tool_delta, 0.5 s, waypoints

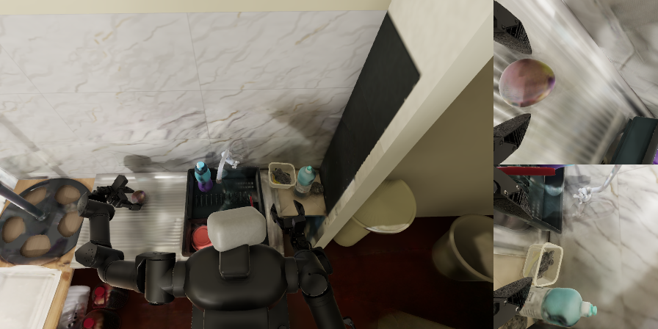R 178 1210 545, -19 24 95, 98 2 19, 92. L -557 1358 624, 44 82 37, 65 0 -76, 92. Camera 1375, 0 85 52, 100 -1 0

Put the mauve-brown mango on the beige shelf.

R500501500500500500500 L500500501500500500480
